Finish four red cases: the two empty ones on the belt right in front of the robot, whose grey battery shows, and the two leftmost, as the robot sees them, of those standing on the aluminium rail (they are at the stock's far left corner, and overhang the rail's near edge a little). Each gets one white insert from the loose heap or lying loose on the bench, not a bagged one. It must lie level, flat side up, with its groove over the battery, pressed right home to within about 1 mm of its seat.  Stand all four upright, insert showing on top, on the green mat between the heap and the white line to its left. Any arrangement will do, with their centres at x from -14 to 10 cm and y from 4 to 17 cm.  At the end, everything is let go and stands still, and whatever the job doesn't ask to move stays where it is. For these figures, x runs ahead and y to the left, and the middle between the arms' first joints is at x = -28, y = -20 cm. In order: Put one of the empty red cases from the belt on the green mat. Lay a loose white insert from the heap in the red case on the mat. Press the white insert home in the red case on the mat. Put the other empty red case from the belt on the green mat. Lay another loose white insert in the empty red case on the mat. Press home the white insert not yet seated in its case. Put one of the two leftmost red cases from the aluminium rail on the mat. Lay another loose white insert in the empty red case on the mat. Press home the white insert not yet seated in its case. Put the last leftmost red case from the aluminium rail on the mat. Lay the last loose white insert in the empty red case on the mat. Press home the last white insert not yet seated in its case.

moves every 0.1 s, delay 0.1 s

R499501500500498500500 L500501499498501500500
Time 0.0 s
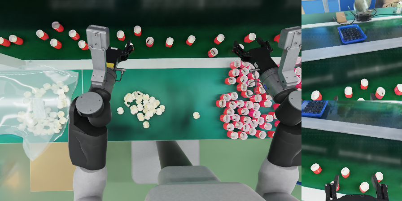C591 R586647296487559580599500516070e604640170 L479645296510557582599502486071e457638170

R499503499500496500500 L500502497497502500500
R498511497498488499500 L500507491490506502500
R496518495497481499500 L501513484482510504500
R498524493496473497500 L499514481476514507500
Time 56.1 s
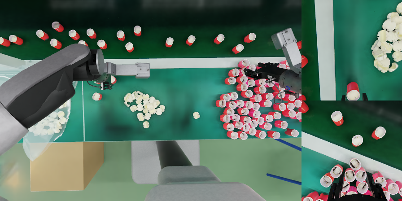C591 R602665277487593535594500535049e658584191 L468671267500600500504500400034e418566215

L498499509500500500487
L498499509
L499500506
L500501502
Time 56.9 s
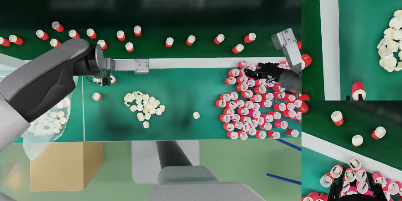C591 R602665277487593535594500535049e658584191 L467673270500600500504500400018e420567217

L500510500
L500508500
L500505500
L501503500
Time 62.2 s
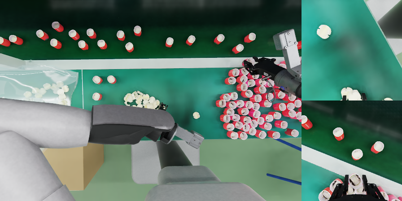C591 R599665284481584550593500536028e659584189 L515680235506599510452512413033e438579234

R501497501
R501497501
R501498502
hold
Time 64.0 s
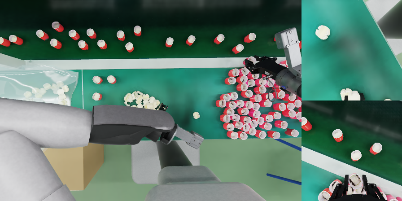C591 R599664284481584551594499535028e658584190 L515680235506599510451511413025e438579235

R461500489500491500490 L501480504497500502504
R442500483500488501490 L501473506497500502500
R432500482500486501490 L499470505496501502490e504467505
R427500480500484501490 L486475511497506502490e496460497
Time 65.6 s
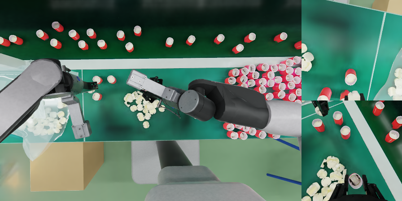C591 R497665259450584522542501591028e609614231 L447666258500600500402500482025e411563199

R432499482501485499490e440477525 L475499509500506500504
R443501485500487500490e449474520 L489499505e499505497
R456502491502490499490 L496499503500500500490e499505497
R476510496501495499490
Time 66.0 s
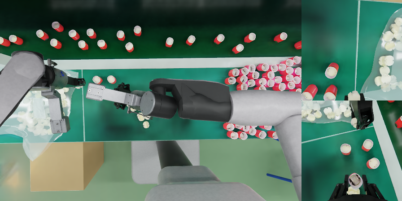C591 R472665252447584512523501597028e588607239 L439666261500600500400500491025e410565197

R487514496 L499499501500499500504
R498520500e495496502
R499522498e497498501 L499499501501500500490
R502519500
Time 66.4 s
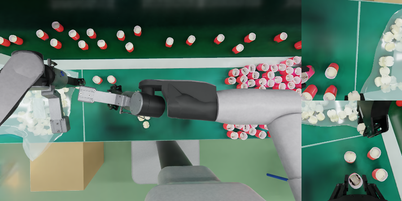C591 R466670251446584511520501598028e582605240 L438666261500600499400500490025e410565197

R501515500 L500499501500500499504
R501510498
R501506498 L500500501500500500490
R500502498
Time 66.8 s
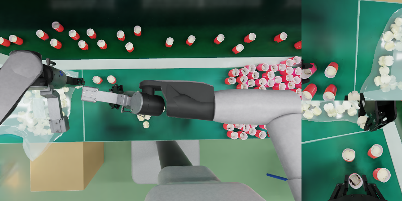C591 R467675252447584511520500598028e581606240 L438666261500600500401500490025e410565197

R500502498 L500500500500500500504
R500502498
R501502499 L500500499500500500490
hold
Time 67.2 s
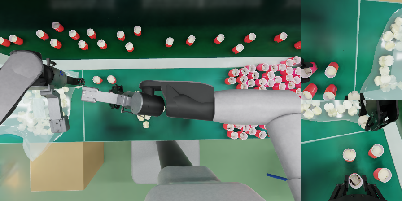C591 R466675251447584511520500598028e581606240 L438666261500600500400500490025e410565197

L500500500500500500504
R500500500500499500514
R500500500500499500510 L500500500500500500490
R502498501501500500507
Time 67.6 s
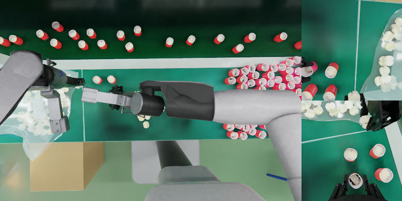C591 R466675251447584510519501598034e581606240 L438666261500600500400500490025e410565197

R502496500 L500500500500500500504
R506487498
R509479498 L500500500500500500490
R519475503500501501500 L503500500
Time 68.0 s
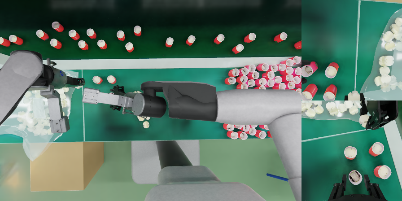C591 R469673250447584511520500598038e584606240 L438666261500600500400500490025e410565197

R529475506500503502500 L507500499498500500504
R547482514501505502500 L523498497492502499500
R559488518501507503500e562491497 L536497496487503499490
R569494522501509503500 L548496496484505499490
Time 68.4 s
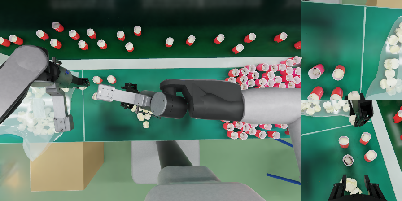C591 R483664253445583514525500597038e599604240 L445666260502600492400501490025e413564203

R572496523501509503500 L554496494482505499504
R573497523501509503500 L545497496485505500500
R573497523501509502500 L534499497488505501490
R572498522501509502500e559486461 L517501497493502501490
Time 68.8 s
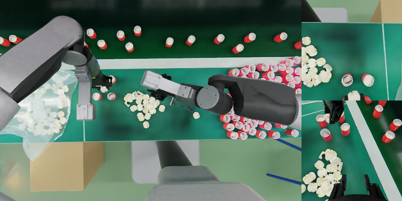C591 R511663262444580522537500593038e626599232 L465664257503595469400501495025e424560222

R572497522501509503500e554486456 L506502499498501501504e506502507
R560499517500508503500
R550500515501507501500 L501501499499500500490
R528499508501503500500
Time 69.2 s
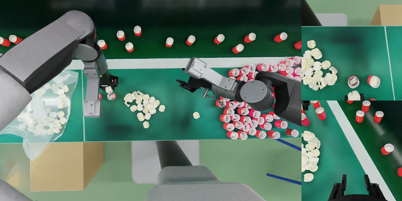C591 R536662270444577530547500588038e644593217 L468664257501594466400500497025e428560226

R514499503500501500500 L500501499500500500504
R503498500
L501500500500500500490
hold
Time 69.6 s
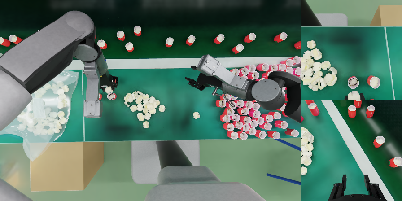C591 R542662271444577531549500587038e648590213 L468664257501594466400500497025e428560226

L500500500500500500504
hold
L500500500500500500490
hold
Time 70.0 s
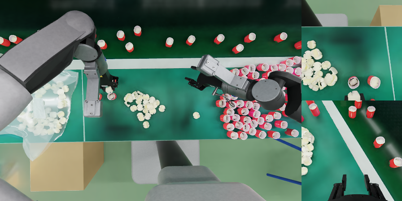C591 R542662271444577531549500587038e648590213 L468664257501594466400500497025e428560226

L500500500500500500504
L500500498
L500500496500500500490
L499504490
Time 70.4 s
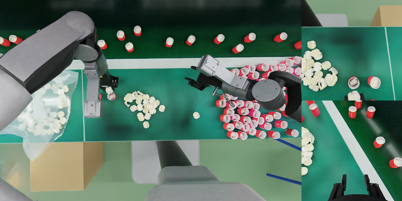C591 R542661271444577531549500587038e648590213 L468664256501594465400500497025e428560226

L499507485500499500504
L501510486
L500513490500500500490
L500510495
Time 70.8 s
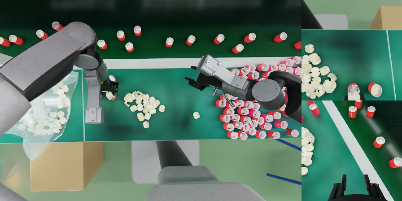C591 R542661271444577531549500587038e648590213 L467667252501594466400500496025e426561224

L501505497499500499504
L501504500
L500506500500500500490
L500506500
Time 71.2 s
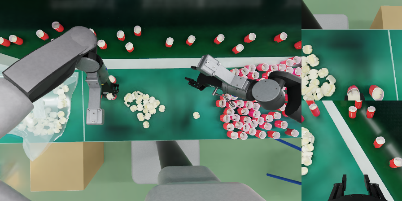C591 R542661271444577531549500587038e648590213 L467670251501594466400500496025e426563224

L501505500500500500504
L501503502502500500500
L501502503504500500490
L501501501509500500490
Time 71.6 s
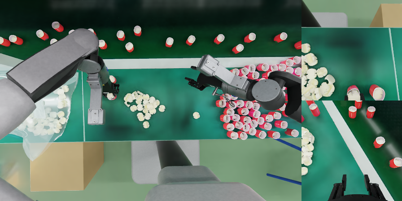C591 R542661271444577531549500587038e648590213 L467672252501595468400500497025e425564223

L501501499515500500504
L502500497516499500500e477507467
L502500497516499500490
L503501496515500500490
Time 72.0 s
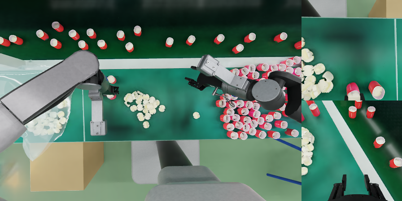C591 R542661271444577531549500587038e648590213 L467672253500599488400499496025e418565214

L503501495515500500504
L502502496512500500500
L502502495508500499490
L501501496504500499490
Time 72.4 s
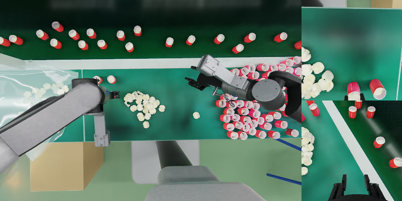C591 R542661271444577531549500587038e648590213 L467673252499600508400500496025e413567205

L501501496500500500504
L500501498
L500501498500500500490
hold
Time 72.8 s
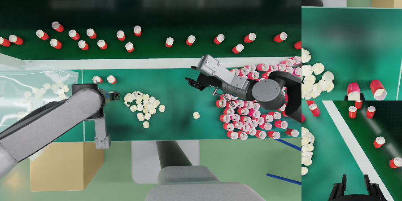C591 R542661271444577531549500587038e648590213 L468673252499599511400500496025e412568203

L500501498499500500504
hold
L500501499500500500490
hold
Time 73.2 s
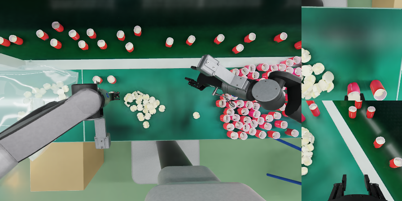C591 R542661271444577531549500587038e648590213 L468673252500599510400500496025e412568203

L500501499500500500514
L500500498499500500513
L500499498499500500511
L500498500
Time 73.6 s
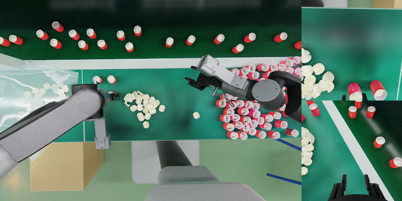C591 R542661271444577531549500587038e648590213 L468673251500599510400500496036e412568202

L500495501
L500492502
L503493504498500500480
L506496505496500499480
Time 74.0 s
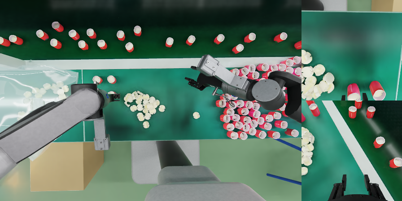C591 R542661271444577531549500587038e648590213 L468672250500600508400500496034e412567203

L507497508496501500487
L506497508495500500500
L504498507
L501500507
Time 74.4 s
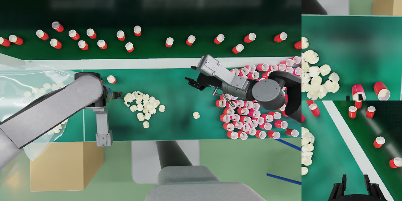C591 R542661271444577531549500587038e648590213 L471671251501600499400501496018e415566208

L500504504
L500506503
L500509502
L500510502
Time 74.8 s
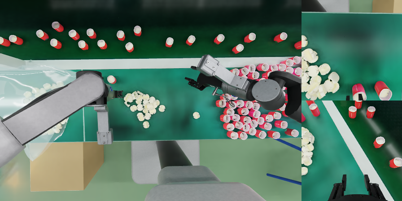C591 R542661271444577531549500587038e648590213 L471673252500600500400500496018e415567210

L500509502
L500507502
L500504502
L500503503
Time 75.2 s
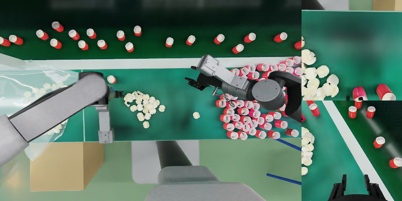C591 R542661271444577531549500587038e648590213 L471676251500600500400500496018e416568211

L500502503
L500502503
L500502503
L500502503
L500502503
L500502503
L500502503
L500502503
L500502502
L500502503
L500502503
L500502502
L500502502
L500500503
L500498503
L500492502
L500486502
L499484504
L498484507
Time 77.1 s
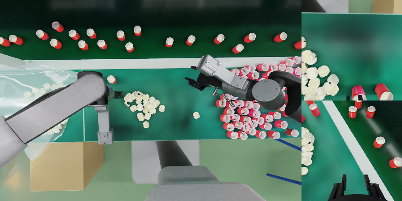C591 R542661271444577531549500587038e648590213 L470674251500600499400500496017e416567210

L487487514501498500533
L478489521501496500533
L464488531502493500521
L456486536502491500505
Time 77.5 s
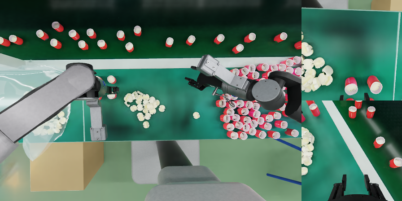C591 R542661271444577531549500587038e648590213 L464669256500600498400500493047e414565208

L458486534502491501500
L465488530502493501500
L479492519502496500500
L490494512
